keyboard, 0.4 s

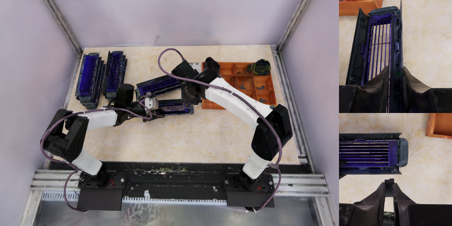R 33 780 475, -10 87 48, 99 10 2, 11. L -79 860 465, 94 33 9, 5 13 -99, 18. Camera 956, -5 88 48, 100 6 0

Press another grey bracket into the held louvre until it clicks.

R> a1 f10 x6 L> f1 s1 e1 x18
